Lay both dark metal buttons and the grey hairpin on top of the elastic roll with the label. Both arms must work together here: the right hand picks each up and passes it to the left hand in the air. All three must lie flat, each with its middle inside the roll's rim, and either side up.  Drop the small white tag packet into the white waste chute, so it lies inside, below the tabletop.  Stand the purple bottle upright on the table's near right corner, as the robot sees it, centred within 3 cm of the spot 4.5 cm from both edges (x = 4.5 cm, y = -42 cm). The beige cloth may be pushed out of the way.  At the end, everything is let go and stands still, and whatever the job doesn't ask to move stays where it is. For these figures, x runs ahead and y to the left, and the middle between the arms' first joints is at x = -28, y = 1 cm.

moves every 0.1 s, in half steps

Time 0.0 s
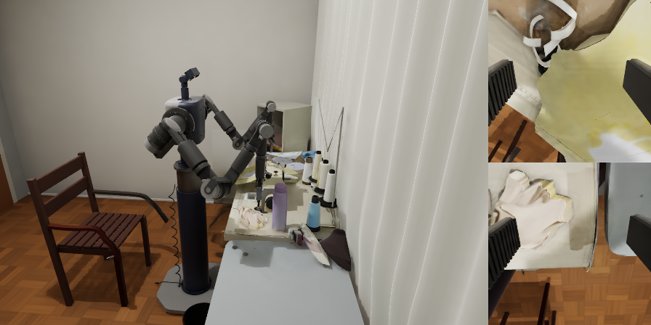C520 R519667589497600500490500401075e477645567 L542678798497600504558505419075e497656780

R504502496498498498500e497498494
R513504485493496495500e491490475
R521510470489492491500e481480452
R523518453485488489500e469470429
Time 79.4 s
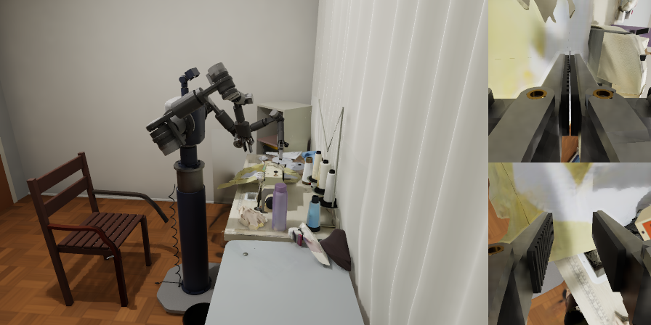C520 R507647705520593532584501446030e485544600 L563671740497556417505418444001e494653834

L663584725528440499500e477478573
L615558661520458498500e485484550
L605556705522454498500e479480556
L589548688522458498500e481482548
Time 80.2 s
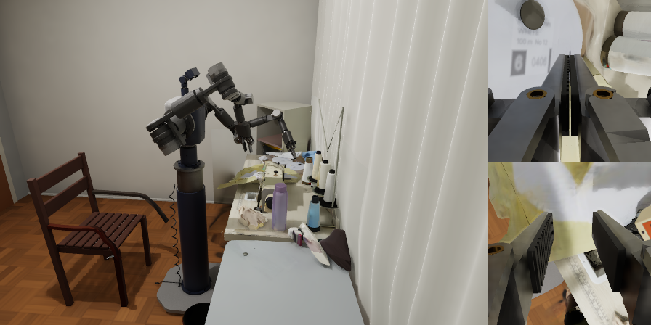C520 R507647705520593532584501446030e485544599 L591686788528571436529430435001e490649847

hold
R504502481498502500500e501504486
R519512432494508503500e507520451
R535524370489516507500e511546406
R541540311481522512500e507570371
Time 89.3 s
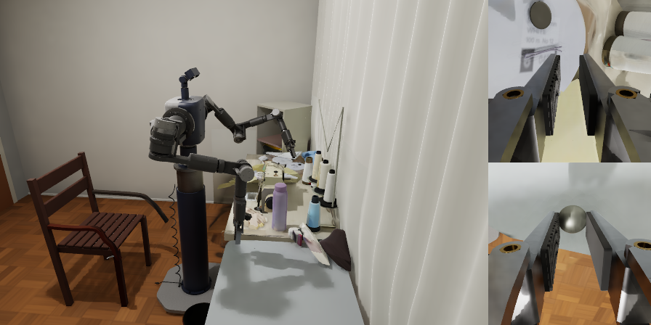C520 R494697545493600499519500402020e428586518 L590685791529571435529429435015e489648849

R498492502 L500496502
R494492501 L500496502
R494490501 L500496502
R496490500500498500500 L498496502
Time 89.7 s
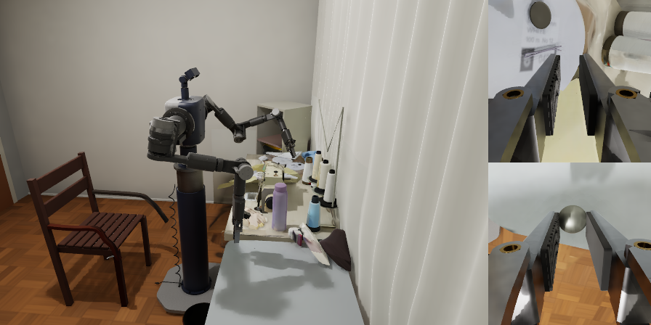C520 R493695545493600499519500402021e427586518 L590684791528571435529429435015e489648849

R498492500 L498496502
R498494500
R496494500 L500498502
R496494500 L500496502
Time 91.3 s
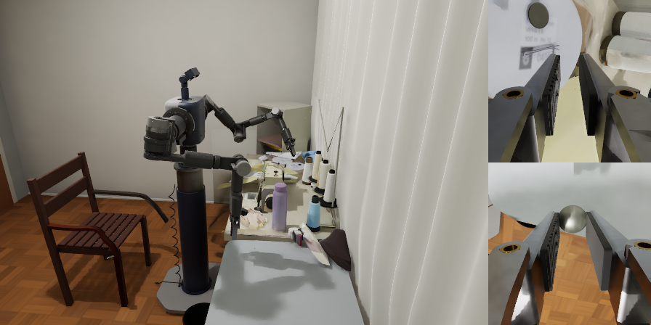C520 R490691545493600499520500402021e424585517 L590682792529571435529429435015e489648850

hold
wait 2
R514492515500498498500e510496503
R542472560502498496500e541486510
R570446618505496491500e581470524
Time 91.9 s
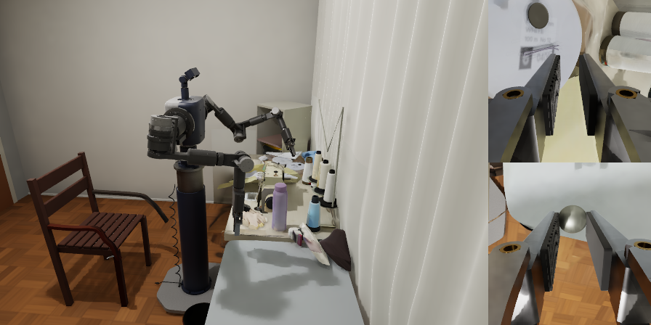C520 R495688553495600500519501402021e430582519 L590682792529571435529429435015e489648850

R585424666505492489500e611450541
R574410694503490492500e629436562
R548410702501490494500e629426580
R519418691498490496500e616422591
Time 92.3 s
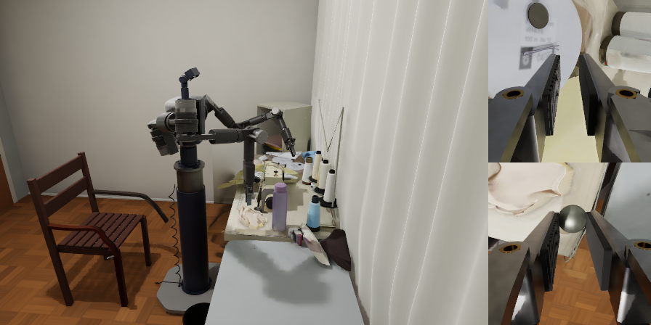C520 R507671592499600503521503402021e453571531 L590682792529571435529429435015e489648850

R496432663496490498500e596426591
R484450622496492498500e568440580
R485470572496494498500e539460552
R495488527e517484524
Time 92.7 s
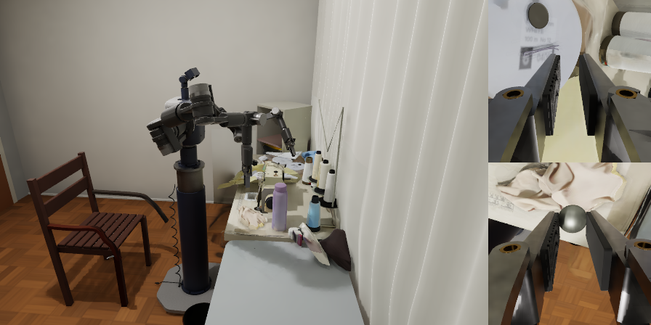C520 R505661613500600501525501403021e465560544 L590682792529571435529429435015e489648850

R501498506
hold
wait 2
R508496517e509494513
R529484569505500493500e530482541
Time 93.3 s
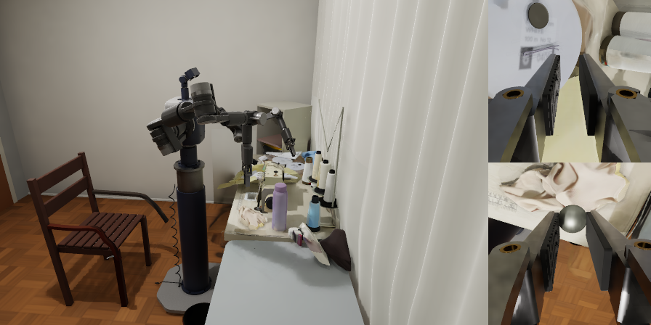C520 R506661617501600501525501403021e468558548 L590682792529571435529429435015e489648850

R550468636513502487500e552466579
R552456696517500484500e566454618
R538452739521498484500e569448650
R510454762523496488500e561450669
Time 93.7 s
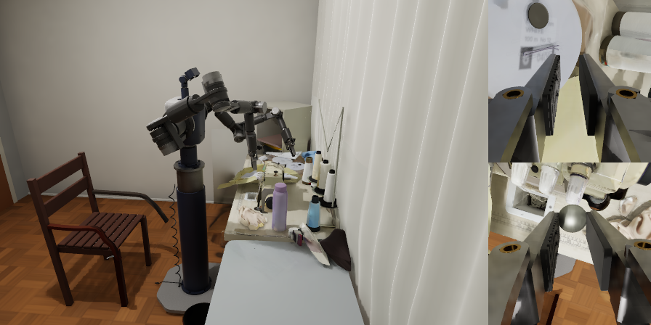C520 R515652659511598516522513403021e479550571 L590682792529571435529429435015e489647850

R480462759521496492500e545458672
R457472735520496496500e528470660
R448484686516494498500e513480629
R461494610510496501500e504488580
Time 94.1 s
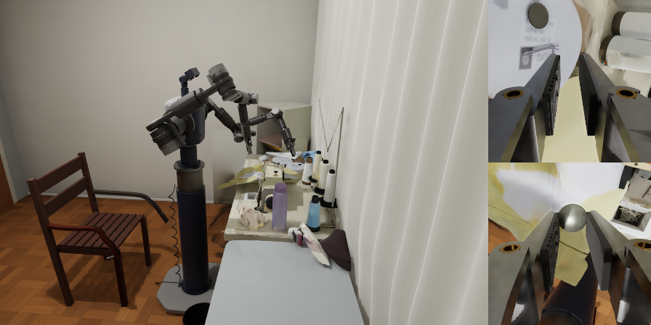C520 R508646703513594530525526407021e485545599 L590682792529571435529429435015e489647850

R480498542e501496534
R497500508
hold
hold
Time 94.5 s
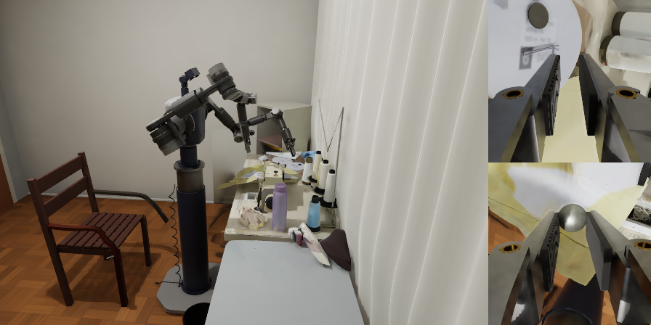C520 R507646706513594531525527407021e485544602 L590682792529571435529429435015e489648849

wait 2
L486492465496506500500e501506494
L452474378486526501500e511512473
L398446279476550500500e527518445
L337414217468570501500e536520420
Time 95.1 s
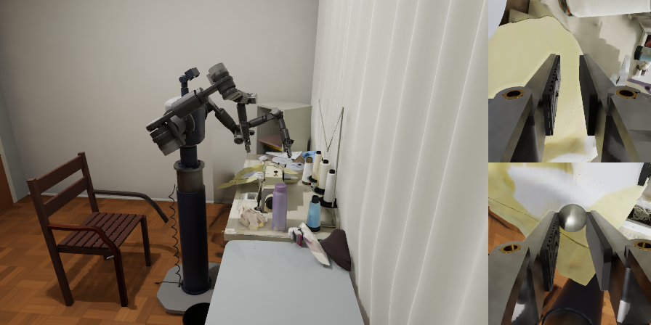C520 R507646706513594531525527407021e485544602 L574674760510562422514421440015e492650843

L388442322478546500500e525512447
L361428333478550500500e524510439
L281394297470574501500e532510416
L348424366478550500500e524506439
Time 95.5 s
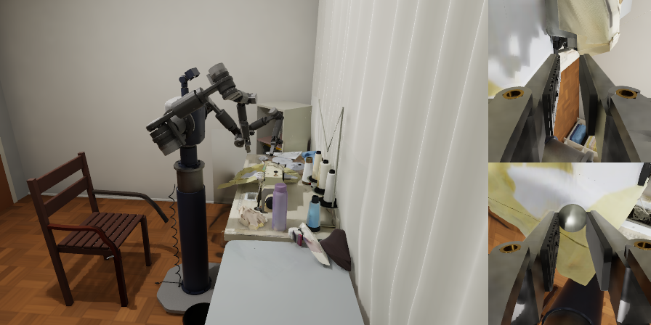C520 R507646706513594531525527407021e485544602 L540657723474546415492411454015e498652829

L358432408482544500500e519504446
L326420413480554498500e520502440
L363438437484542498500e515500448
L447474477494516499500e506500477
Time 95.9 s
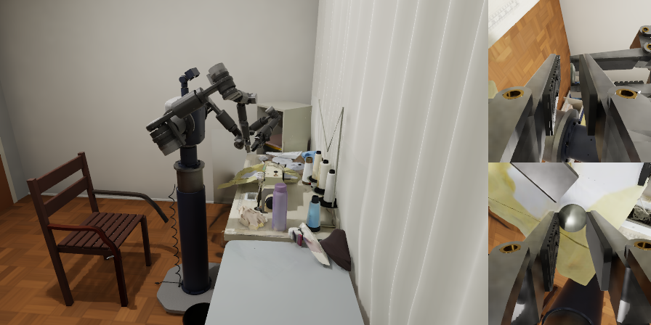C520 R507646706513594531525527407021e485544602 L513644709450537422480407469015e501653820

L489496495
hold
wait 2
L498500496500500500505
L495502494500500500505
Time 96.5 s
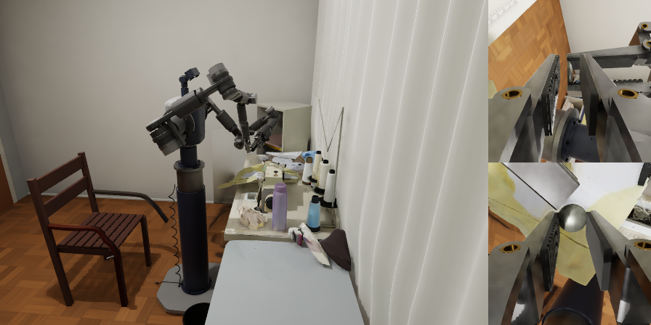C520 R507646706513594531525527407021e485544602 L512644708450537422479407469017e501653819

L495504494500500500505
L495504494
L495502494
L495502494
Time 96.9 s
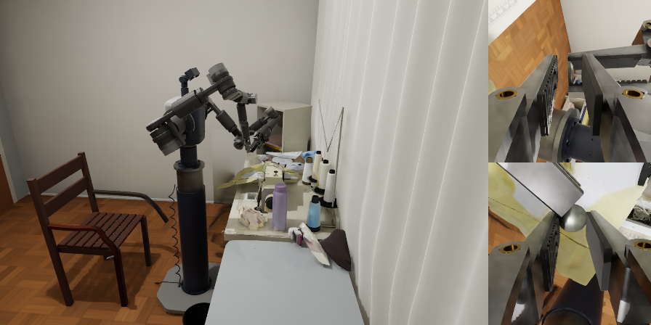C520 R507646706513594531525527407021e485544602 L511645708450538422479407469019e501653819

L498502496
L498502496
L496502496
L496502496e503494510
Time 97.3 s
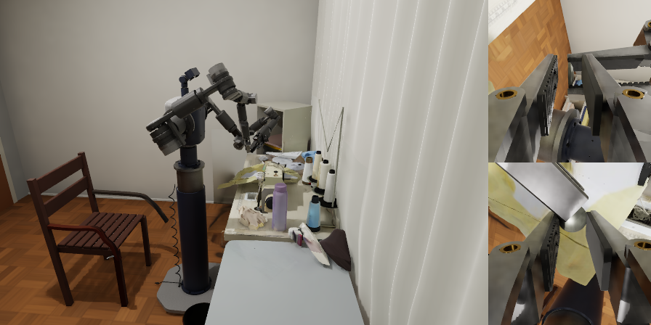C520 R507646706513594531525527407021e485544602 L510645707450537422479407469019e500654818

L498502496e503492510
L498506498
L498504496
L498502496
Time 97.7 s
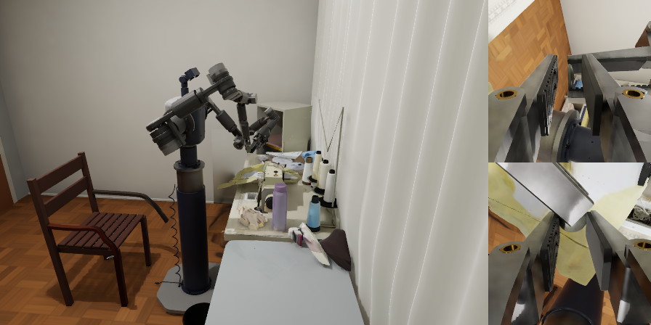C520 R507646706513594531525527407021e485544602 L510646706450538422479407469019e501653819

L496502496
L496502496
hold
hold
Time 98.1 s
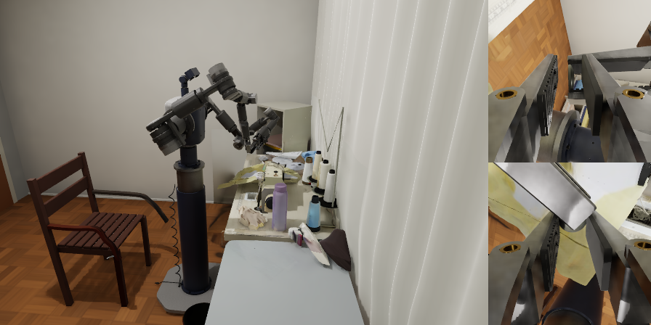C520 R507646706513594531525527407021e485544602 L510646706450538422479407469019e501653819

Le503494508
Le503494508
hold
hold
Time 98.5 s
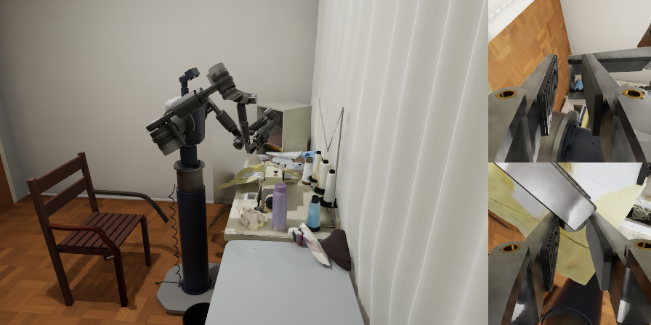C520 R507646706513594531525527407021e485544602 L509646705450538422479407469019e501653820

hold
L500500500500500500495
L500500500500500500495
L500500500500500500495
L500500500500500500494
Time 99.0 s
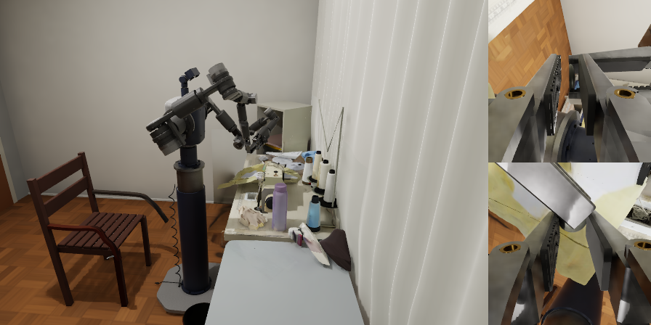C520 R507646706513594531525527407021e485544602 L509646705450538422479407468012e501653820

L500500500500500500495
L500500500500500500495
L500500500500500500495
L500500500500500500495
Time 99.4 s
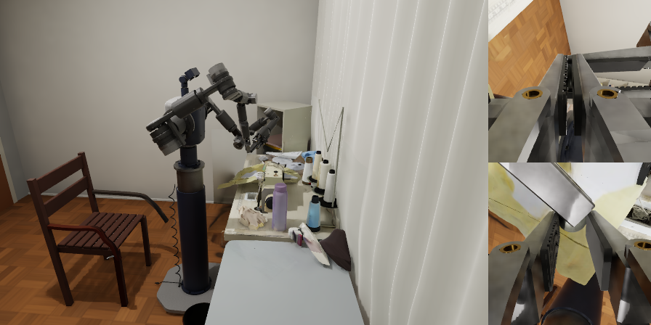C520 R507646706513594531525527407021e485544602 L509646705450537422479407469004e501653820

hold
hold
hold
L500500500500500500506
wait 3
R498500500500500500536
R500500500500500498536
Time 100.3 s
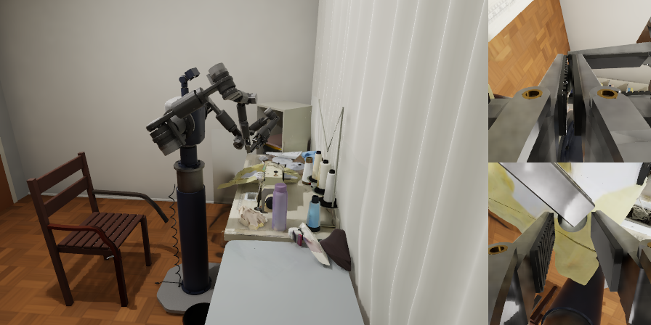C520 R507646706513594531524527407038e485544602 L509646705450537422479407469004e501653820

R500500500500500500527
R500500500498500500508
hold
hold
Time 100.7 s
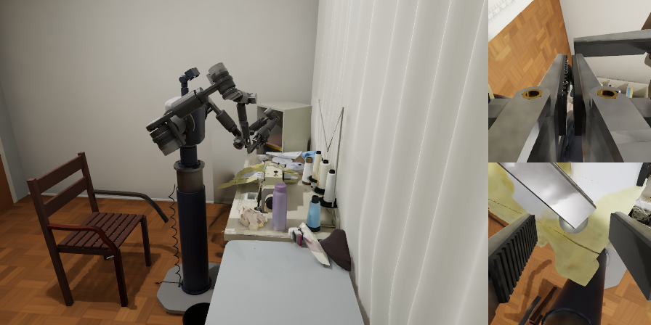C520 R507646706513594531524527407054e485544603 L509646705450537422479407469004e500653821

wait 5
L544522514504486502500e495500515
L651576561516452502500e479504554
L764640651532416503500e459504597
L677600621524444502500e471500567
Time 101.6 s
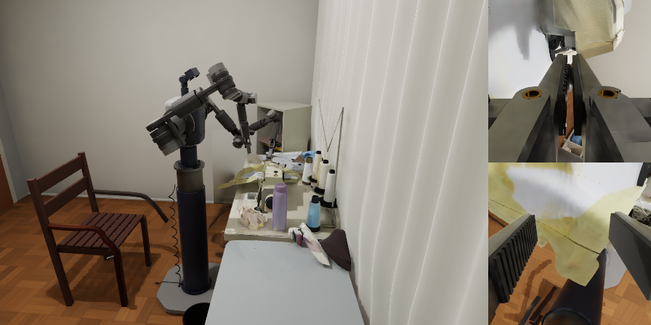C520 R507646706513594531525527407054e485544603 L543663722480549415495413451004e496653832

L683610687528436501500e462494578
L637580641520452500500e472496557
L649596722528442499500e461490574
L670604791536428496500e452484583
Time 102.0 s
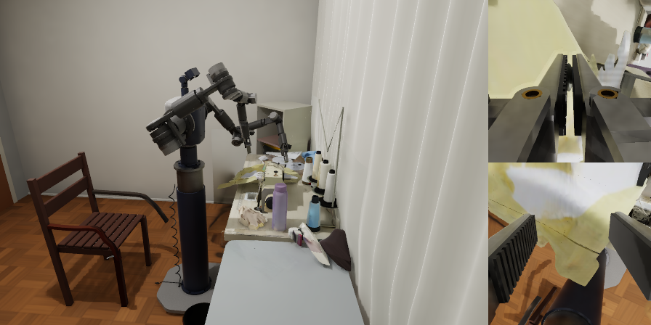C520 R507646706513594531525527407054e485544603 L577683762516565425518424438004e490652844

L596564701524454500500e468488558
L539528609512478499500e481492530
L519514554506488499500e489498513
L506506523
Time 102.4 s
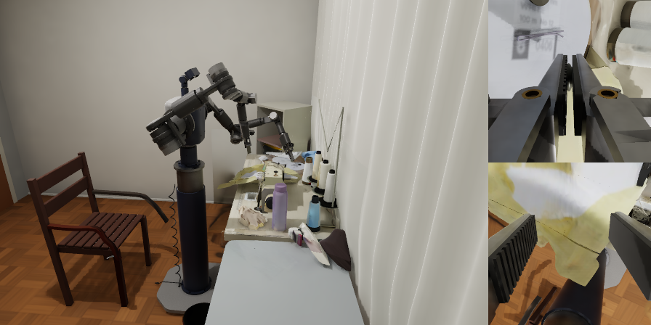C520 R507646706513594531525527407054e485544602 L587689785529571436529429435004e485650852

hold
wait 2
R504520463496496500500e508514475
R514572376484482500500e520550420
R510630282472470501500e526594363
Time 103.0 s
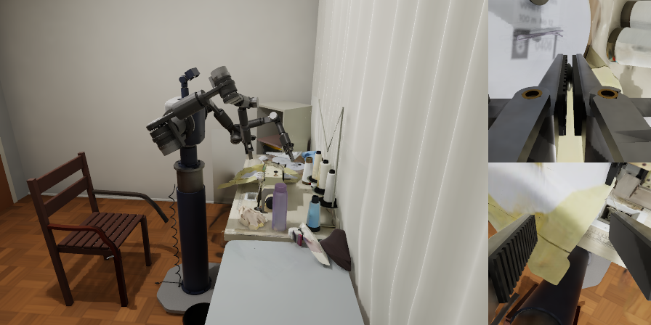C520 R509656689513596523535517408054e487550593 L587689785529571436529429435004e485650852

R482662239467466507500e516622336
R454654257469468513500e497620350
R452606338481480512500e488584399
R473544434493494507500e492538457
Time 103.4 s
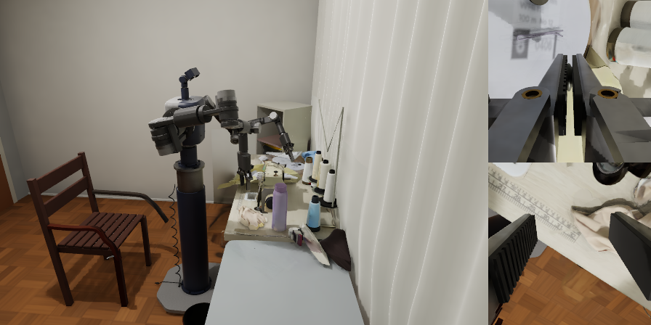C520 R502681647504600506552503415054e487569568 L587689785529571436529429435004e485650852

R493508489
hold
hold
hold
R513510493504498498500e494512482
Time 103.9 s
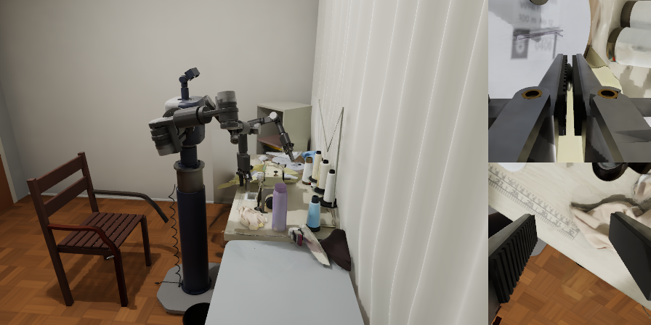C520 R503682647504600506553503415054e486571565 L587689785529571436529429435004e485650852

R545530471509494491500e481540446
R574556438513490485500e461570409
R581572407512490481500e441584391
R566572395506492483500e434576400
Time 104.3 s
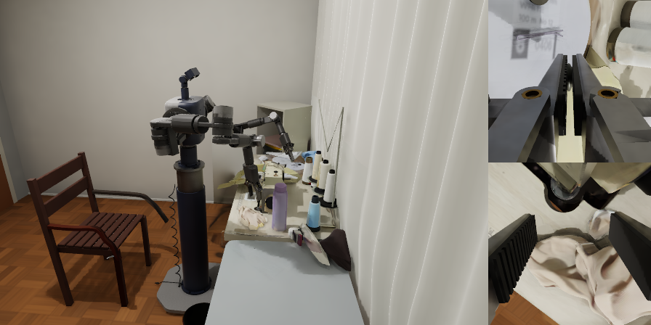C520 R518693634516598514562501422054e480582551 L587689785529571436529429435004e485650852

R536552418503496490500e449550433
R510524463e475522470
R501506488
hold
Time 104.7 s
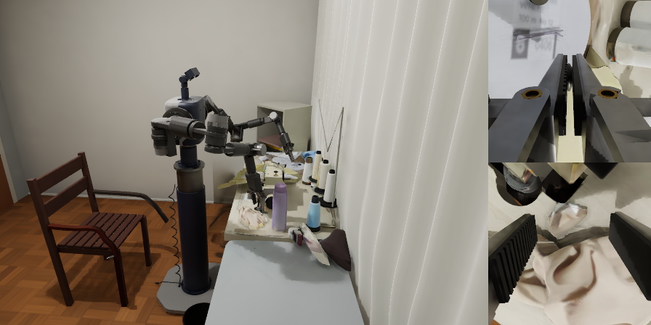C520 R521698626519597515563500422054e474588543 L587689785529571436529429435004e485650852

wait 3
R500510504 L498504500
R501520506 L498508500
R501522506 L498510500
R501520506 L500510500
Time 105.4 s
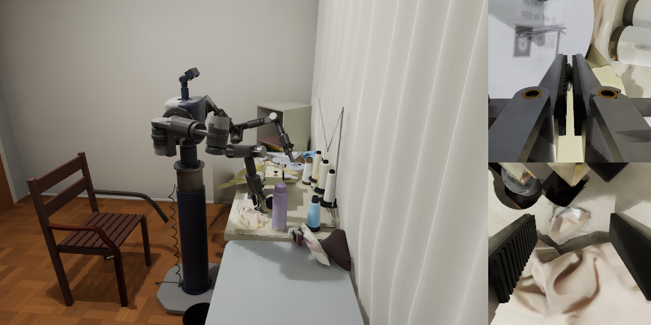C520 R522700627519597516563500422054e475590544 L586691785529571436529429435004e485651852

R500518504 L500510498
R500516504e511494511 L498508498
R500512504e509490511 L498506500
R500510502 L498506500
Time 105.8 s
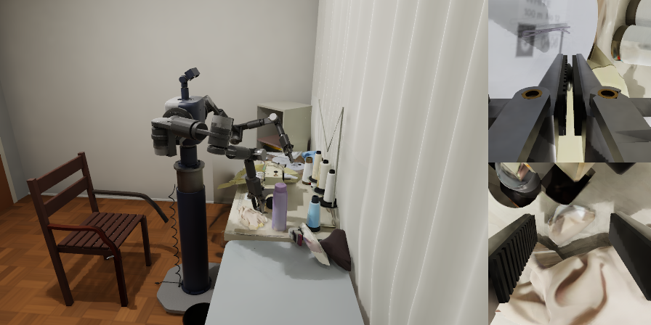C520 R521704628519597516563501422054e476590546 L586692785529571435529429436004e484651851

R502512502 L500504500
R502512502 L500504500
R500510502 L500504500
R500508502 L500506500
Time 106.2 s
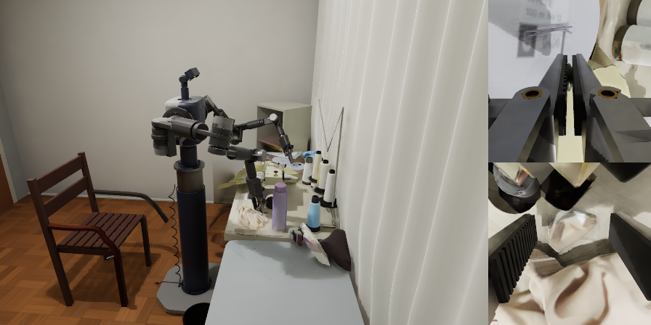C520 R522706629519597516563500422054e477591546 L586693785529571435529429436004e484652851

R500508502 L498504500
R500508502e507492509 L498504500
R500506502e507490509
R502504500 L500504500
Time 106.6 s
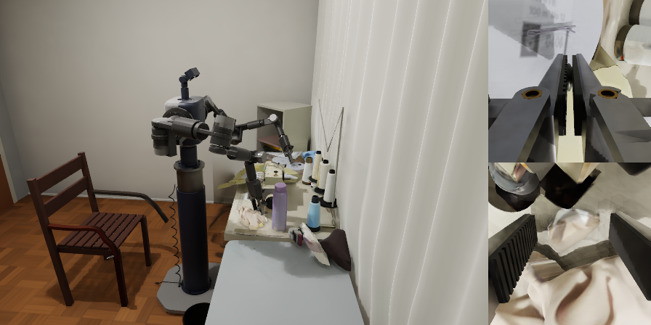C520 R522708629519597516563501422054e478590547 L586694785528571435529429435004e484652851

R502506500
R502506500
R500504500 L500502500
R500504502
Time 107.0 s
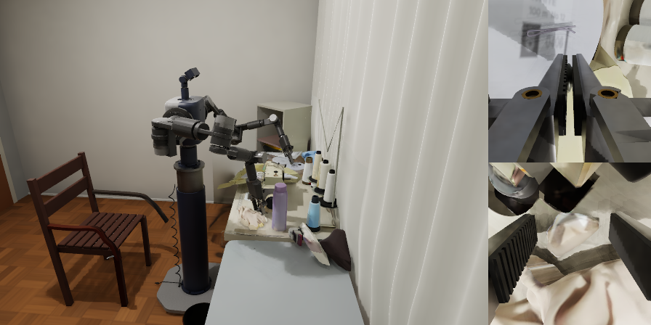C520 R522708629519597516563501422054e478590548 L586694785529571435529429435004e484652851

R500504502 L500502500
R500506500e507492507 L500504500
R502506500e507490509
R502504500
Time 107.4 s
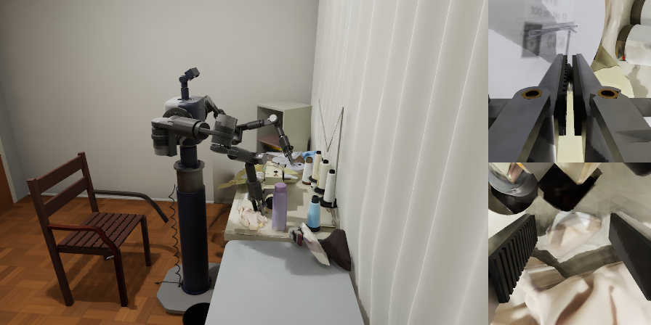C520 R522710629519597516563501422054e479590549 L586694785528571435529429435004e484652851

R502504502 L500502498
R500504502 L500502500
L498502500
hold
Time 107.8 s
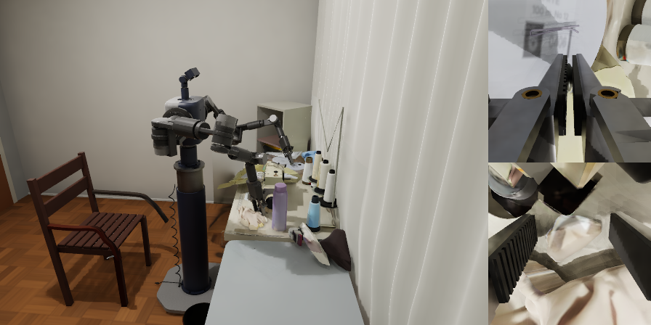C520 R523710629519597516563501422054e479590549 L586695785528571435529430435004e483652851

hold
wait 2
R500500500500500500495 L500500500500500500514
R500500500500500500495 L500500500500500500513
R500500500500500500495 L500500500500500500510
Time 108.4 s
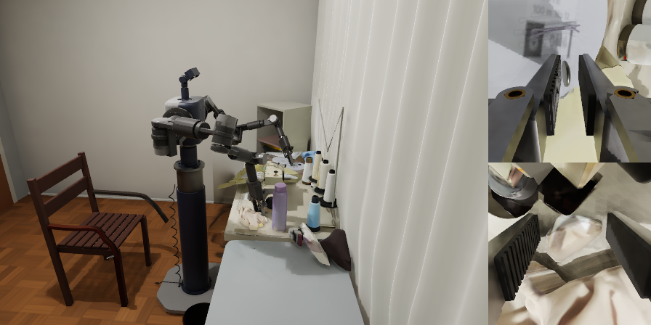C520 R523710629519597516563501422050e479590549 L586695785528571435529430435014e483653851

R500500500500500500490
R500500500500500500495
R500500500500500500490
R502500498500500500490
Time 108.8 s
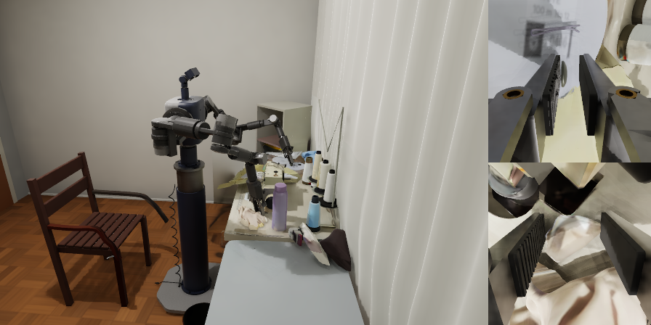C520 R523710630519597516563501422042e479590549 L586695785528571435529430435015e483653851

R502500500500500500495
R502500500500502500490
R500500500500500500495
R500500500498500500495
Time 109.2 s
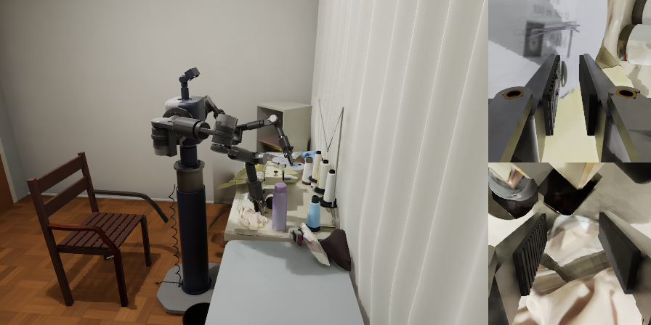C520 R523710630519597516562501422039e480590549 L586695785528571435529430435015e483653851

R500502500500500500495
R500500500500500500505
hold
hold
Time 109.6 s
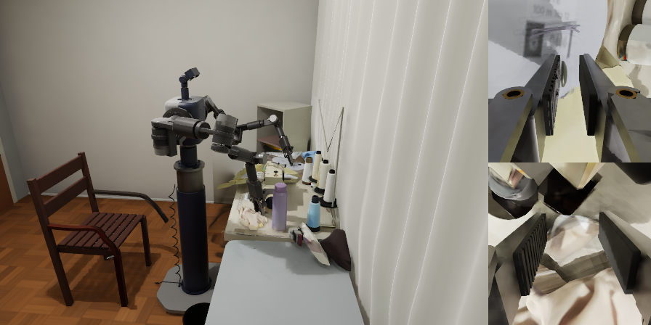C520 R523710630519597515562500422039e480589549 L586695785528571436529430435015e483652851

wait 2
R500492500 L499496506
R500484500 L495494513
R500476500 L494488517
R502470500 L493482515
R502472500 L495480513
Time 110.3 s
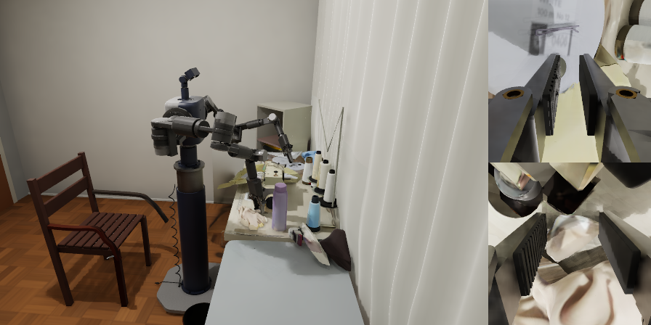C520 R522706630518597515562501422039e479587549 L585692787529571436529429435015e483652853

R502472500 L497478510
R502470500 L497476510
R502472500e496472500 L499476508
R502474500e496472500 L499480506
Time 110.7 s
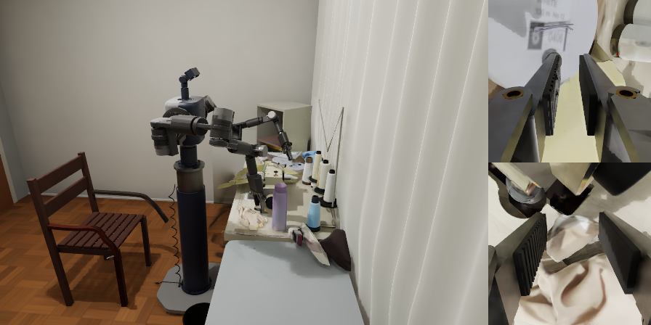C520 R523700629518597515562501421039e478583549 L584688789529571436529429435015e482650855

R502476498 L499480506
R502486500 L500488504
R502494500 L502496502
hold
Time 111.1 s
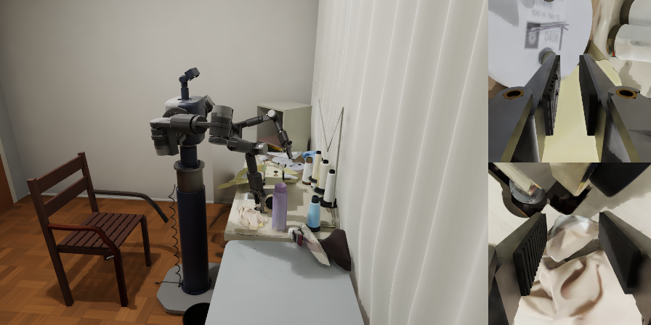C520 R523698629519597515562500421039e478580549 L584686789529571436529429435015e483649855

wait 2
R493498507500494500500e503494506
R474494523496478502500e512474521
R453490535490460505500e523450546
R439484538487448507500e529426565
